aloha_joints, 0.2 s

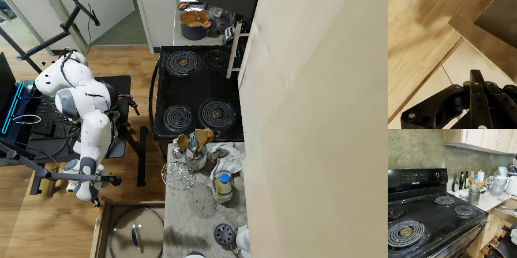R joints -41 60 -35 -118 132 156 -44, 30 -545 -128, 5 -42 -91, 60 -72 36, 0. Camera 572 -733 1117, 3 44 -90, 100 -9 -1
[-0.723, 1.046, -0.605, -2.055, 2.304, 2.729, -0.760, 0.00]

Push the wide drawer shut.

[-0.714, 1.048, -0.577, -2.017, 2.318, 2.704, -0.763, 0.00]
